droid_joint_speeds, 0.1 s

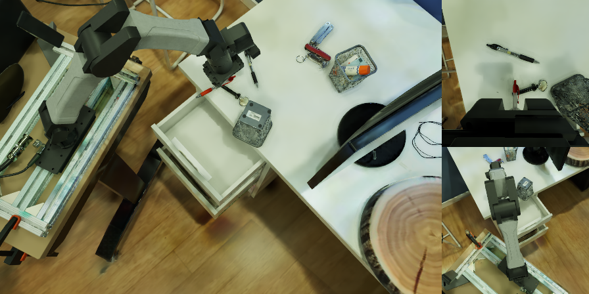R joints 50 132 94 -39 -2 -10, 285 335 47, 12 20 -97, 87 -50 0, 9. Camera 508 -100 1031, -12 26 -96, 90 43 0

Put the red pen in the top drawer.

[-0.10, -0.22, -0.47, 0.22, 0.31, 1.34, 1.00]
